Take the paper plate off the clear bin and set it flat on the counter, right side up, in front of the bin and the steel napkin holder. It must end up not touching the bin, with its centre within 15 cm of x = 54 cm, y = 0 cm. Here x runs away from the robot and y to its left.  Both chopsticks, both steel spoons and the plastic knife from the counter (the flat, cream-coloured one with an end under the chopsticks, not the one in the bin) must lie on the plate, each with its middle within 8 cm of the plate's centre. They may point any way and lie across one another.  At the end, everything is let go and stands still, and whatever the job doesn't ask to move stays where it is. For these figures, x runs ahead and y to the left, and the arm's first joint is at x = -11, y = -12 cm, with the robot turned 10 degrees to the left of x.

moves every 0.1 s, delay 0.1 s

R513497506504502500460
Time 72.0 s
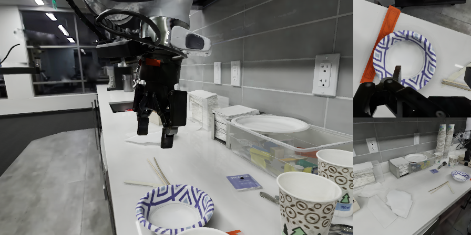C513 R489538354485599493442497581089e394429321

R526495511508505499460
R539493515511507499460
R547493516513507499461
R552495516513507500471
R553496516513507500481
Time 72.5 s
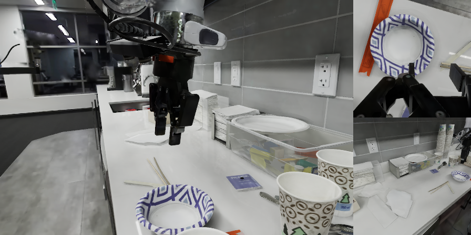C513 R497536359487599505448489584049e398429323

R554498516513506499491
R555498516513506499500
R554498516513506499500
R555498515513507499500
R555499514512507499500
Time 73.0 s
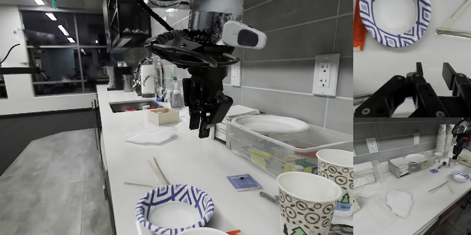C513 R514534365489597523456474586035e410431329

R555499513512507499500
R555500514513506499500
R554500514513506499500
R553500514513506499500
R552500514513506499500
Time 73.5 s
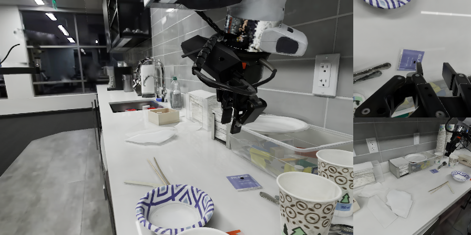C513 R532534371494592540465461585035e422435334

R551500515513506500500
R551500516513505500500
R551501518514505500500
R551502519514505500500
R550503519514505499500
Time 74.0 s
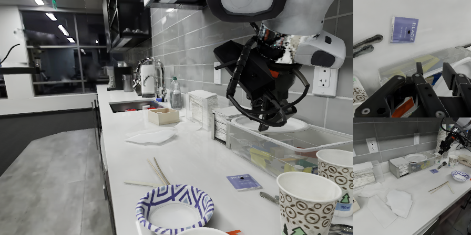C513 R549534377501584554473448581035e434442338

R550504519514505499500
R549505520514505499500
R549505521513505499500
R536504515510502500500
R533505515506500500500
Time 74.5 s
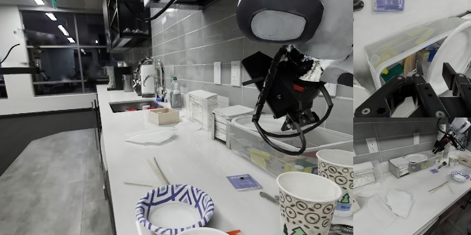C513 R565536384507575566480436574035e445451340

R530504515504499500500
R529503516503499500500
R523502513503500501500
R519503511503500502500
R517503510503500502500
